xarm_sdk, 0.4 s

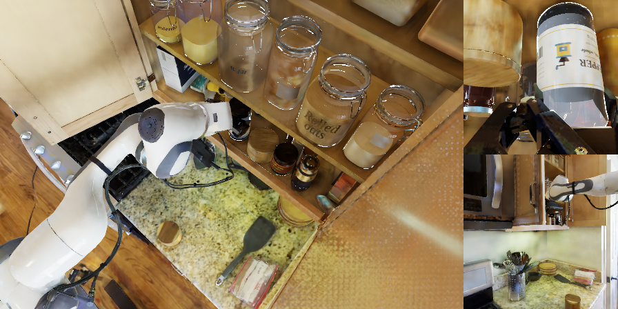R 859 -57 605, 75 -5 -66, 7 100 0, 59. Camera 463 -385 1361, 34 31 -89, 68 -73 1
arm.set_servo_cartesian([859.0, -56.7, 604.6, 179.8, 48.5, 175.7])
arm.set_gripper_position(560)

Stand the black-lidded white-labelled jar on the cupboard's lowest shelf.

arm.set_servo_cartesian([858.8, -57.9, 602.2, 179.7, 48.0, 175.6])
arm.set_gripper_position(175)
